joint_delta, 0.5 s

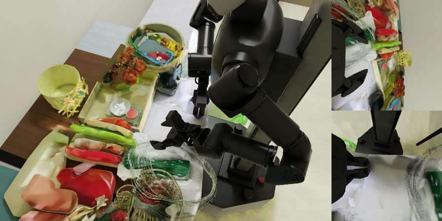R joints -49 -28 110 -120 -38 64 -4, 121 -11 13, -5 25 -97, 98 21 0, 1. L joints 60 13 5 -143 10 25 1, 263 233 173, 80 -11 -59, -15 -99 -1, 92. Camera 14 756 1264, 19 -50 -84, -94 -35 0

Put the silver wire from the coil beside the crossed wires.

R477496472467472533508499
